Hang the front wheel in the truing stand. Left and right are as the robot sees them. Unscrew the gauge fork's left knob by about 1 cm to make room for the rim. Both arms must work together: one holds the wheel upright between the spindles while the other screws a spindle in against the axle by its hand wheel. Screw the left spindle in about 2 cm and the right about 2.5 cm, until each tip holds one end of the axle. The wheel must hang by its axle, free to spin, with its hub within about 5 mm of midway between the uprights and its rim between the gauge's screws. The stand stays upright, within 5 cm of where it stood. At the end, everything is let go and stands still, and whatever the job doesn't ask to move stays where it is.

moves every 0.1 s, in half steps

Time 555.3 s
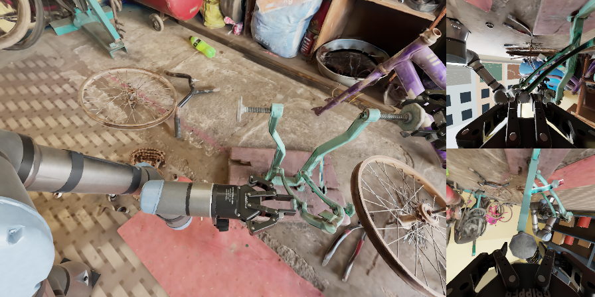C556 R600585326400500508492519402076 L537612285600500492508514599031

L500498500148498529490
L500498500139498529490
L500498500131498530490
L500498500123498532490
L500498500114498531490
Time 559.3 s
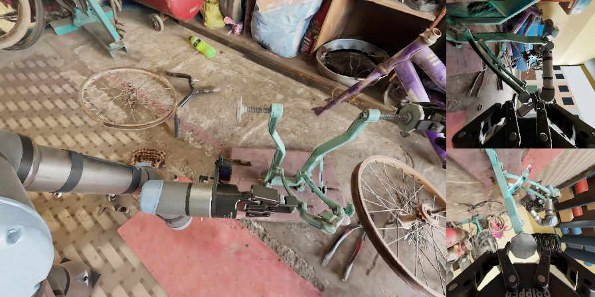C556 R600585326400499508493465407065 L537612285600501491501400499040

R499498498486500502511 L500500500827502473500
R499498498561500495511 L500500500833502472500
R499500498622500490507 L500500500839502472500
R500500500660500487500 L499500498845502471500
R500500500632500488500 L499500498803502474500
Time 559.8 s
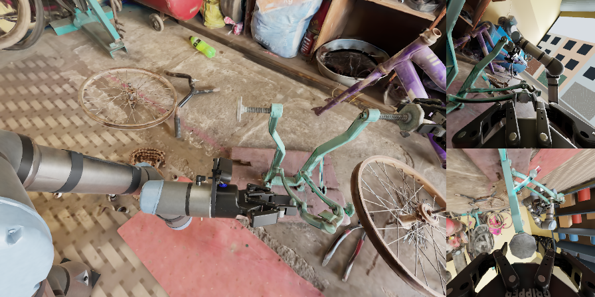C556 R600585326400499508492486401076 L536611285600501492493447416040

R500500500594500491500 L500502500764502479500
R500500500557500495500 L500502500721502482500
R499500498530500498500 L500502500679502485500
R499500498513500499500 L500502500637502488500
L500502500549500496470
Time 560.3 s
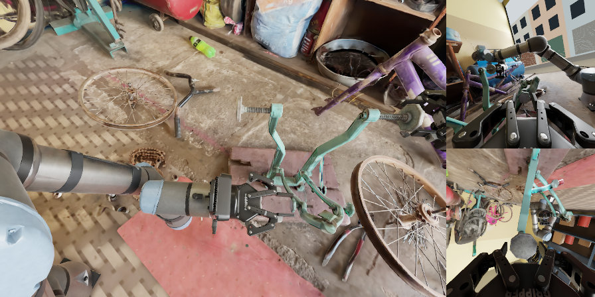C556 R600586326400499508492518402076 L536611285600501492492524403040

L500502500462500503470
L500502500388500509470
L500502500343498514490
L500502500319498516479
L502502499307498517479
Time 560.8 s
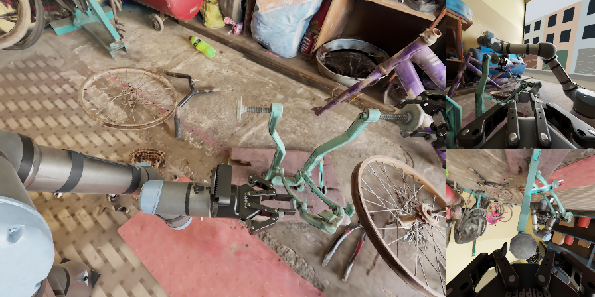C556 R600586326400499508492519402076 L536611286600501492492483402031

L502502499298500518479
L502502499290500518490
L501502497283500518490
L501502497274500518490
L501500497266500519490
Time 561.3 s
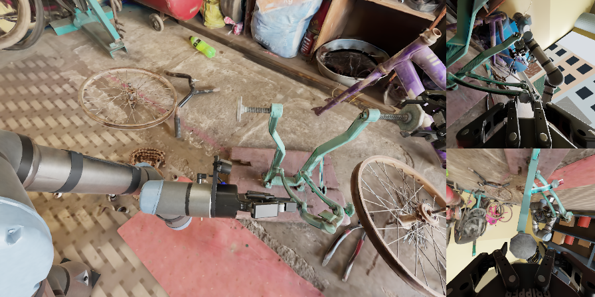C556 R600586326400499508492519402076 L536611286600501492497414450031

L501500497258500521490
L501500497249500520490
L501500497241500522490
L501500497232500521490
L501498497224500522490
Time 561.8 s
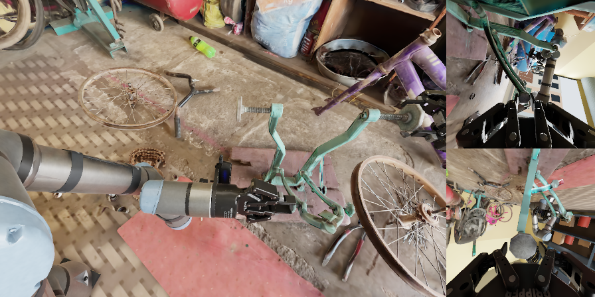C556 R600586326400499508492519402076 L536612286600501492503406533031

L501498497218498523490
L501498497209498523490
L499498498201498524490
L499498498192498525490
L499498498183498525490
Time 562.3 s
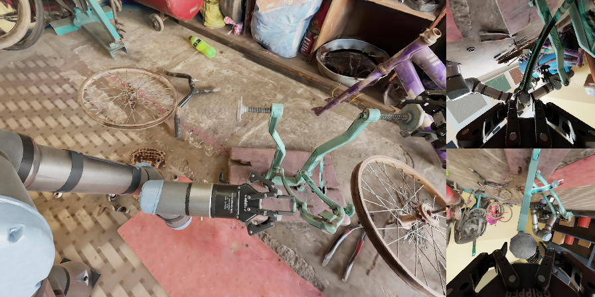C556 R600585326400499508492519402076 L536612285600500492508457590031

L499496498175498526490
L499496498167498528490
L500496500159498529490
L500498500150498529490
L500498500142498530490
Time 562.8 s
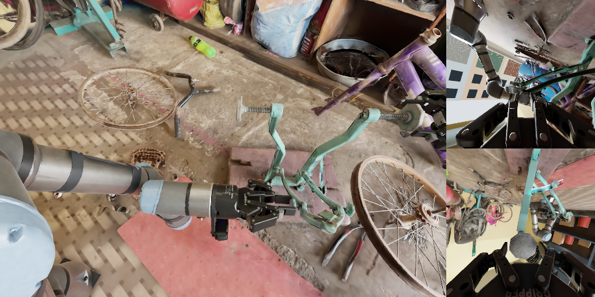C556 R600586326400499508492519402076 L536612285600500492507548587031

L500498500134498531490
L500498500125498531490
L500498500117498532490
L501498502109498534490
L501498502101498535490
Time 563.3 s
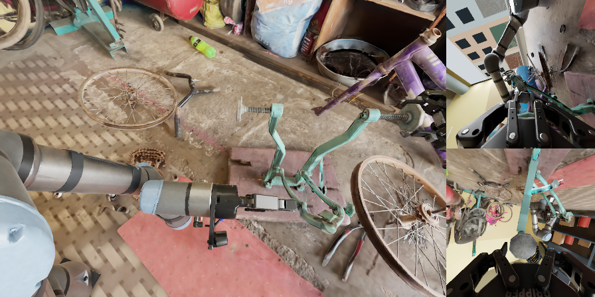C556 R600586326400499508492519402076 L536611285600500492501598520031

L501500502092498534490
L501500502132498532490
L501500502172498528490
L501500502212498525490
L501500502252498521490
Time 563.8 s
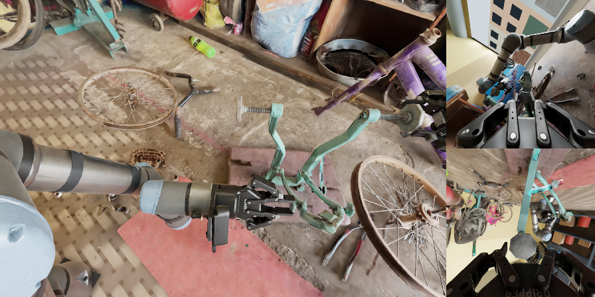C556 R600586326400499508492519402076 L536611285600501492494579439031

L501500502290498518490
R500500500549500496500 L501502502378498510514
R500500500594500491500 L501502502465500504510
R500500500588500492460 L501502502549500496510
R500500500567500495460 L500502500618500490510
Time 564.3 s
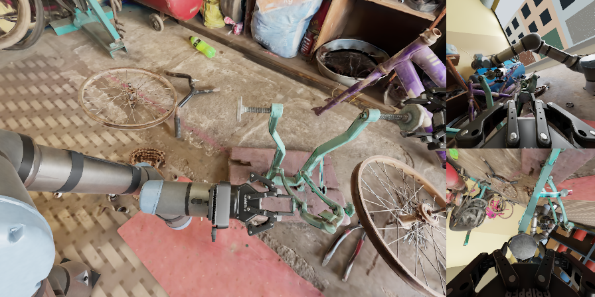C556 R600586326400500508493543410076 L536611285600501492492547412038

R500498500492500501460 L500502500658500488506
R499498498424500507490 L500500500679500485500
R500498500370500511460 L500502500690500485500
R498498501336500515460 L500502500696502484500
R498498501319500516460 L500500500702502484500
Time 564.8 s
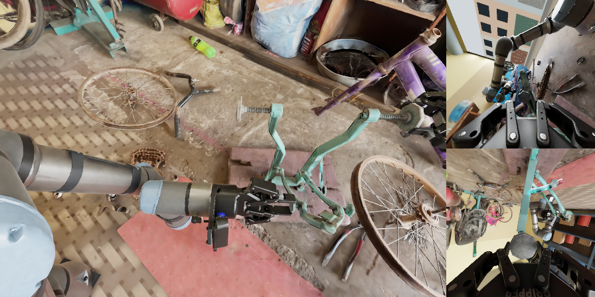C556 R600586326400499508492508401066 L536611285600501492498598478040

R498498501311500517490 L502500499709502483500
R500498500355500513514 L502500499715502482500
R500498500399500509510 L500500500721502482500
R500498500487500501510 L500500500728502481500
R499498498563500494510 L500498500734502481500
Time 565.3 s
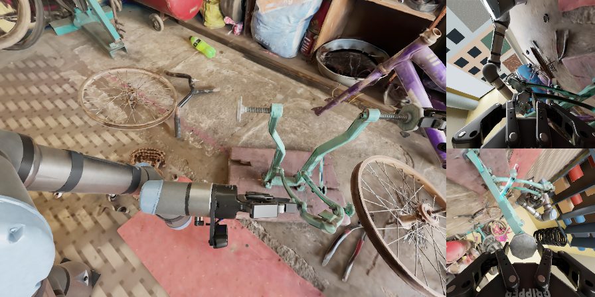C556 R600585326400499508493449414073 L536612285600500492505577563040

R500498500624500489507 L500498500740502480500
R500498500662500486500 L500498500746502480500
R500498500679500485500 L500498500753502479500
R500500500687502484500 L500500500759502478500
R500500500645502487460 L500500500765502478500
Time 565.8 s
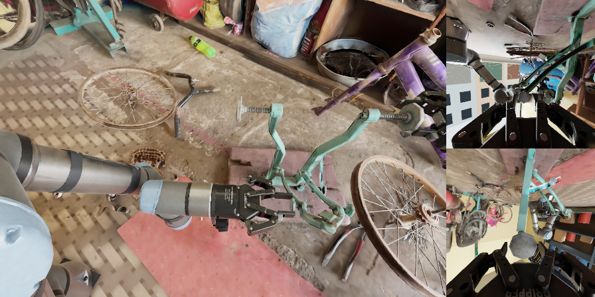C556 R600586326400499508492521403076 L536611285600500492508498600040

R500500500601502491460 L500500500772502477500
R500500500514500498460 L500500500778502477500
R499498498439500505490 L500500500784502476500
R499496498378500510460 L502500499791502476500
R499496498342500512460 L502500499797502475500
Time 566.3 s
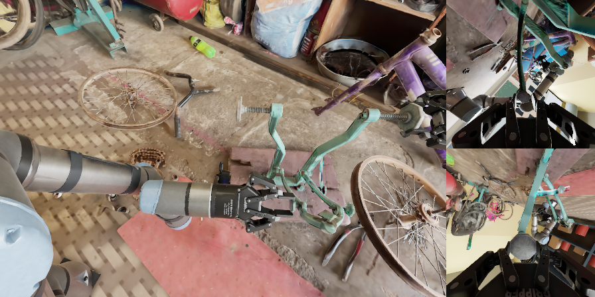C556 R600586326400499508492524403062 L536612285600500491505420559040

R499496498323500514460 L502500499803502474500
R499496498313500516490 L502500499809502474500
R500496500355500513515 L502502499816502473500
R500496500397500510515 L502502499822502473500
R500496500484500503515 L500502500828502472500
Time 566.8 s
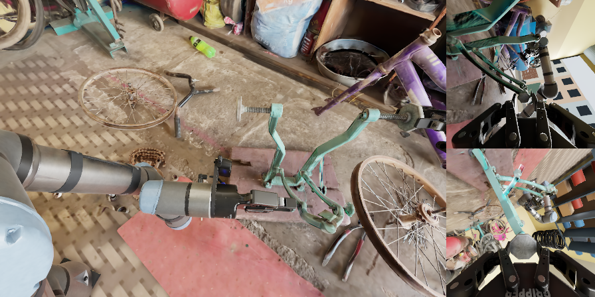C556 R600586326400499508493450413064 L536611285600501491498404473040

R500496500561500495515 L500502500835502472500
R500498500622500490510 L500502500841502471500
R500500500660500487500 L500502500847502470500
R500500500632500488500 L500502500806502475500
R500500500594500491500 L500502500764502479500
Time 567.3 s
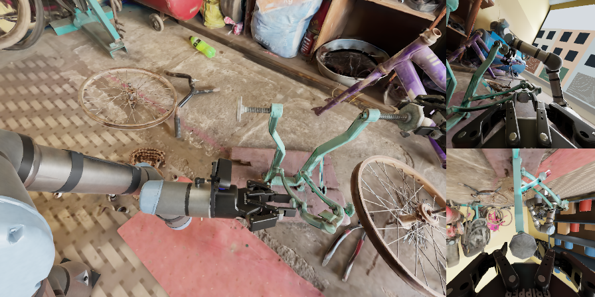C556 R600586326400499508492500400076 L536611285600501491492462408040

R500500500557500495500 L500500500723500481500
R500500500530500498500 L500502500682500486500
R499498498514500498500 L500502500639500489500
R499498498506500499500 L501502502550500495470
L500500500462500503470
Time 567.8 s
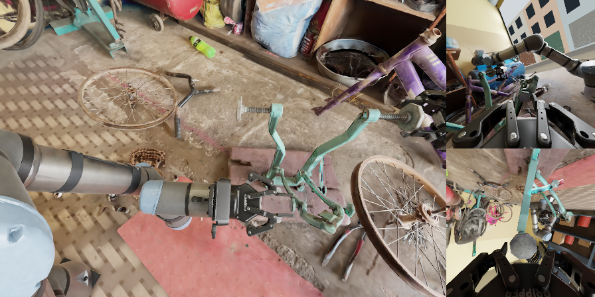C556 R600586326400499508492518402076 L536611285600501492492534406040

L500500500388500509470
L500500500344500513490
L500500500319500516480
L500500500308500516480
L500500500300500517480
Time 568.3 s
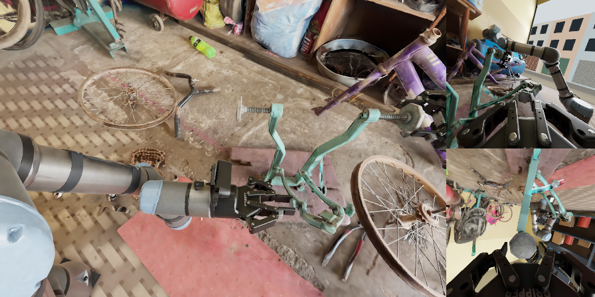C556 R600585326400499508492519402076 L536611286600501492492465406030

L500500500291500517490
L499500498283500518490
L501500497275500520490
L501500497266500519490
L501500497258498521490
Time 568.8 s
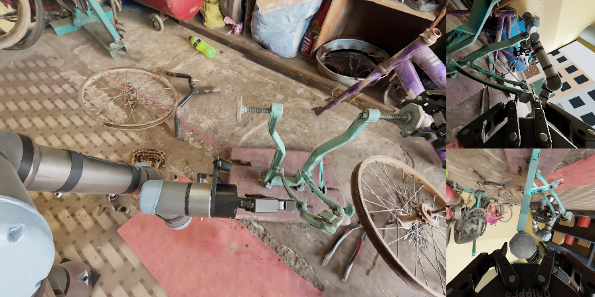C556 R600585326400499508492519402076 L536612286600501491498406466030

L501500497250498522490
L499500498241498522490
L499500498235498522490
L499498498227498524490
L499498498218498523490
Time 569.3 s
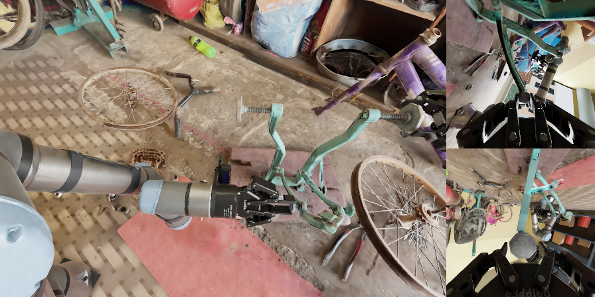C556 R600585326400499508492519402076 L536612285600501491505413549030

L499498498209498524490
L499498498201498524490
L499498498194498525490
L499498498186498526490
L499498498177498525490
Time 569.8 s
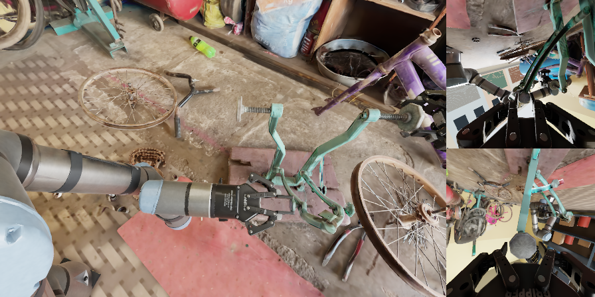C556 R600585326400499508492519402076 L536612285600500492508482598030

L500498500169498527490
L500498500161498528490
L500498500152498528490
L500498500144498529490
L500498500136498530490
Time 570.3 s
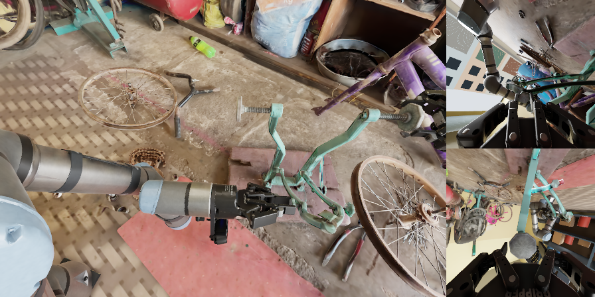C556 R600585326400499508492519402076 L536612285600500492506556583030

L500498500127498530490
L500498500119498531490
L500498500111498533490
L500498500102498534490
L500498500093498534490
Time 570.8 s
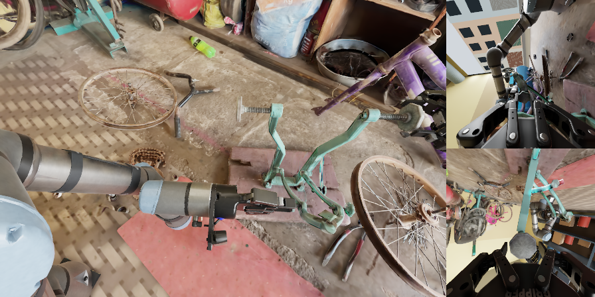C556 R600585326400499508492519402076 L536611285600501492500600502030

L501498502134498531490
L501500502173498527490
L501500502214498525490
L500500500254498520490
L500500500291498517490
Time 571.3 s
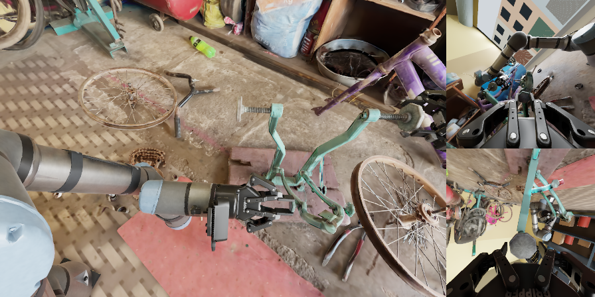C556 R600585326400499508492519402076 L536611285600501492493566426030

R500500500547500497500 L500500500380500511514
R500500500594502491500 L500500500467500504511
R500500500588502492460 L500500500550500495511
R500500500567500495460 L500500500618500490511
R500500500492500501460 L500500500658500488508
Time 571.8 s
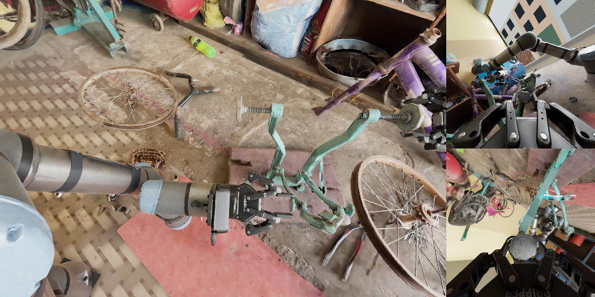C556 R600586326400499508493549413071 L536611285600501492493559420041

R499496498424500507490 L500500500679500485500
R499496498370500511460 L500502500690502485500
R499498498335500513460 L502500499696502484500
R500498500319498516460 L502500499702502484500
R500498500310498515490 L502500499709502483500
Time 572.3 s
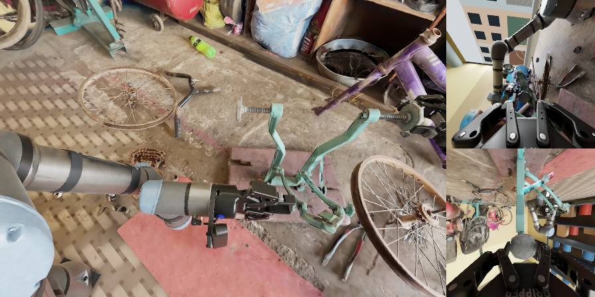C556 R600586326400499508492491401065 L536611285600501492499600496040

R500496500352500512514 L500500500715502482500
R500496500397500508511 L500500500721502482500
R500498500483500501511 L500498500728502481500
R500498500563500494511 L500498500734502481500
R499498498622500490507 L500498500740502480500
